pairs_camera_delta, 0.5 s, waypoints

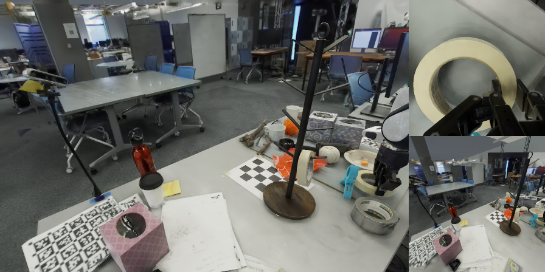R 579 178 664, 6 89 45, -38 43 -82, 22. Camera 542, -6 -89 -46

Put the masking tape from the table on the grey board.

position x=+2 y=+16 z=+9 rotation rx=+0.3 ry=-0.1 rz=-0.1 grip=-21
